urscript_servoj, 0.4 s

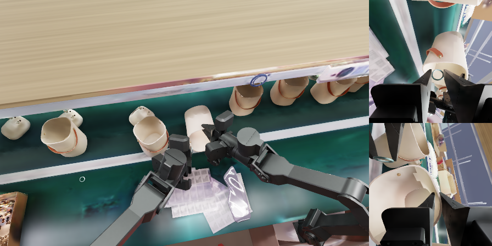R joints 41 89 45 27 4 -70, 362 -20 181, 78 56 -29, 40 -10 91, 6. L joints -43 79 43 2 -4 -113, 301 43 141, 65 -51 -56, 62 -6 78, 17. Camera 55 101 822, 46 -8 -88, -17 -99 0
servoj([0.7078, 1.5454, 0.7923, 0.4633, 0.0751, -1.2272]) # right
rq_move(238) # right
servoj([-0.7518, 1.3740, 0.7480, 0.0327, -0.0754, -1.9668]) # left
rq_move(204) # left

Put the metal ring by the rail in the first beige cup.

rq_move(255) # right
servoj([-0.7823, 1.4124, 0.7800, 0.0425, -0.0836, -2.0705]) # left
rq_move(218) # left
